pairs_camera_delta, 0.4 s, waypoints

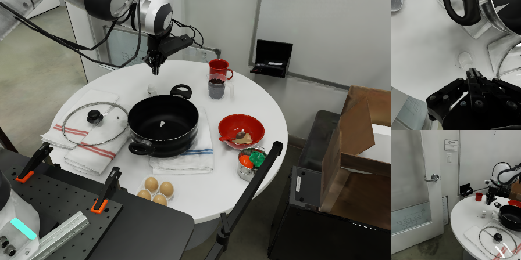R -154 -226 1137, -14 67 73, -68 47 -56, 0. Camera 753, 1 -73 -68

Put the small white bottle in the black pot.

position x=-9 y=-6 z=+0 rotation rx=+1.8 ry=-1.2 rz=-1.6 grip=+1
